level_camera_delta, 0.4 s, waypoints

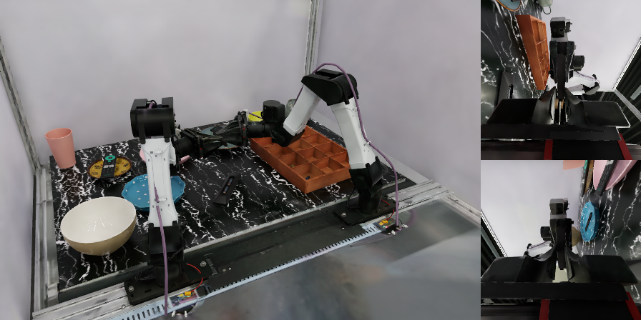R -63 549 1091, -100 0 -8, 0 100 1, 16. L -76 549 1058, 74 0 67, 0 -100 0, 16. Camera 705, 0 51 86, 100 0 0

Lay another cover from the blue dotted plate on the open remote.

R500500500501500500485 L501500500500500500521
